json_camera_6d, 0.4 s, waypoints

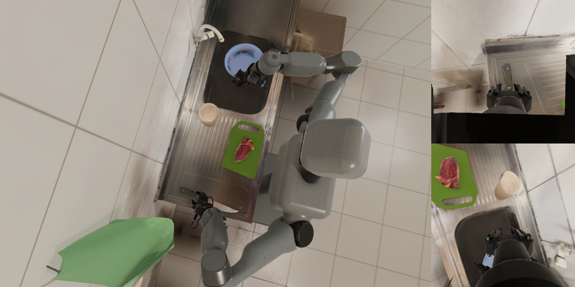R 103 -319 1376, -41 9 91, -79 -53 -30, 31. L -111 288 1401, -38 -17 91, 45 -89 2, 50. Camera 1578, 0 -20 -98
{"right": {"position": [0.103, -0.319, 1.376], "rotation": [-0.456, 0.840, -0.295, -0.789, -0.535, -0.303], "gripper": 0.031}, "left": {"position": [-0.111, 0.288, 1.401], "rotation": [-0.807, -0.421, -0.413, 0.452, -0.891, 0.024], "gripper": 0.050}}

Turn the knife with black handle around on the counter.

{"right": {"position": [0.103, -0.319, 1.376], "rotation": [-0.457, 0.839, -0.295, -0.788, -0.536, -0.302], "gripper": 0.032}, "left": {"position": [-0.114, 0.286, 1.401], "rotation": [-0.804, -0.421, -0.419, 0.454, -0.891, 0.025], "gripper": 0.050}}
